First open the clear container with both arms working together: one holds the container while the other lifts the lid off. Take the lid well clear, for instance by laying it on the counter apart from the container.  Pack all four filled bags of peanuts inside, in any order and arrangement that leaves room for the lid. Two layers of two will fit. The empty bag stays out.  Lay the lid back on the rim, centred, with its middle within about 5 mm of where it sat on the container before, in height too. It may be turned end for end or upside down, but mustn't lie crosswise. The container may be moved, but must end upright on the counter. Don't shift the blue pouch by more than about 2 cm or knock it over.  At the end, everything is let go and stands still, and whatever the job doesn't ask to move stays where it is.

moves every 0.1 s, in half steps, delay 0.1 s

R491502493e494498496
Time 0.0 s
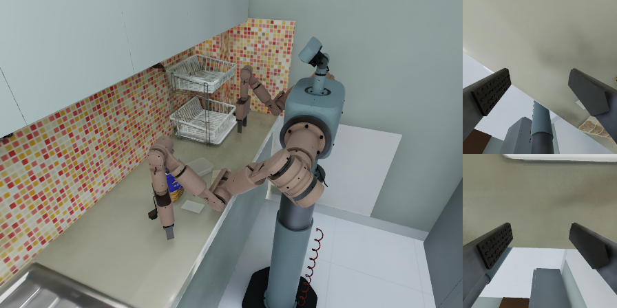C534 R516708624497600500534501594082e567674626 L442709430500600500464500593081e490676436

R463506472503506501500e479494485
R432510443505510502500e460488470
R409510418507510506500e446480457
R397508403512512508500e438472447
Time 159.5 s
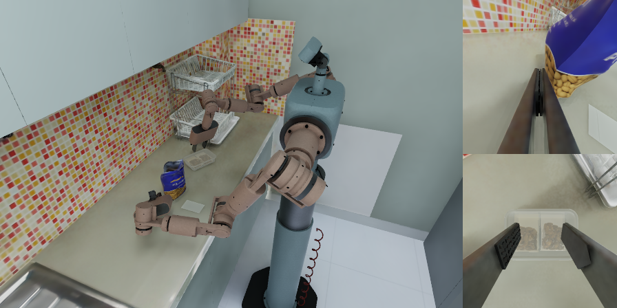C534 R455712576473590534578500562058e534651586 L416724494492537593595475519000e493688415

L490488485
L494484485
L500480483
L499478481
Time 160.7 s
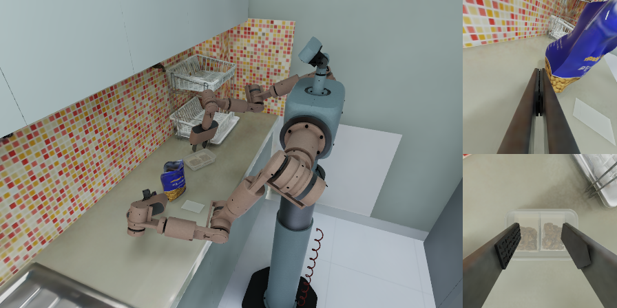C534 R455712576473590534578500562058e534651587 L414714485491537593595475519000e492688410

hold
R495500498500496500500e499498503
R480504493501484502500e500498511
R463508487500470506500e503500525
R449512479499456509500e507500540
R444514473498446512500e510498552
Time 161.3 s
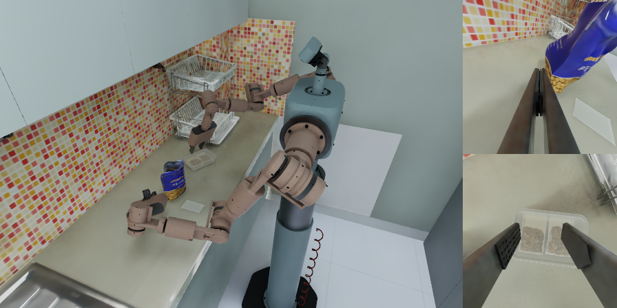C534 R449714574465589529567502574058e535651590 L414714485491537593595475519000e492688410

R447516465499442513500e513496559
R456518459500438515500e515494565
R467516455498436518500e519492570
R479514459498438518500e522490571
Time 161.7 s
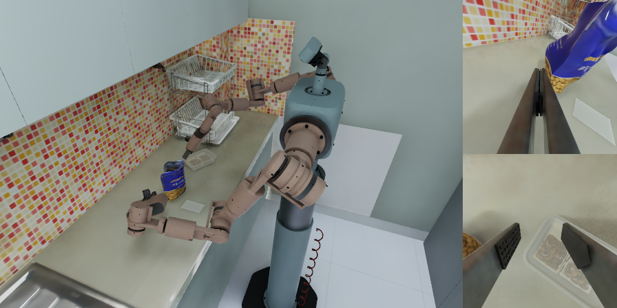C534 R439717564447585507527508596058e537650602 L414714485491537593595475519000e492688410

R492512464498444518500e523488568
R503508469497450519500e525486563
R508506477498458516500e525488557
R513502489497468514500e522488549
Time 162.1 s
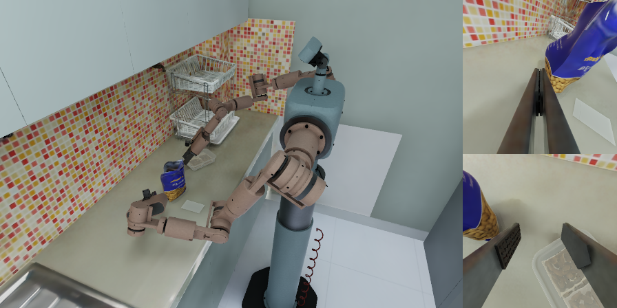C534 R437719555438577482484510598058e542648615 L414714485491537593595475519000e492688410

R512498493496476512500e521488543
R510498498496484510500e517490532
R505498502498492507500e511494522
R503500503e506498509
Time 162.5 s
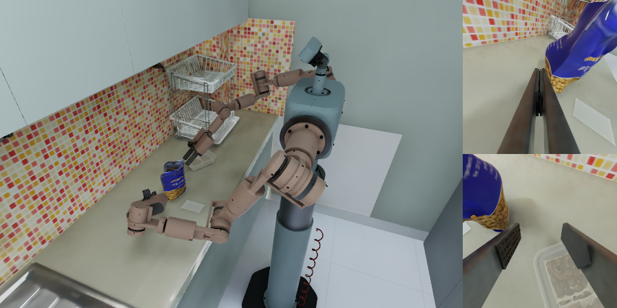C534 R439718553436571470468510594058e545646622 L414714485491537593595475519000e492688410

hold
hold
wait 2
R496502500499500503500e500502500
R485508500500500511500e499504498
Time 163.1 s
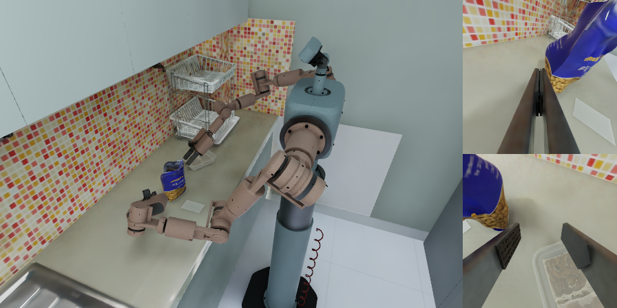C534 R439718553435570470466510594057e546646623 L414714485491537593595475519000e492688410

R477514492502498521500e498504494
R478518477502492527500e496506491
R489518457499482530500e496506489
R508518439497474529500e496506489
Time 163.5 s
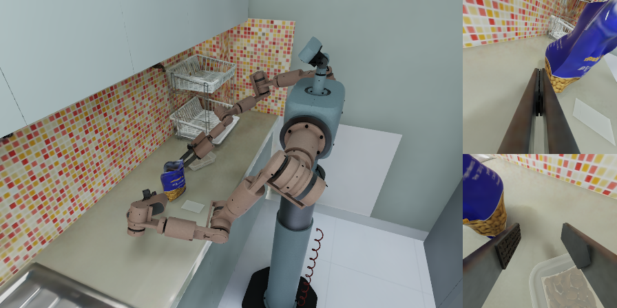C534 R435720550426559467462504593057e545646622 L414714485491537593595475519000e492688410

R530522428496468523500e496506489
R548524425496464517500e496506489
R551522439496470510500e497504493
R537516462496482506500e499504496
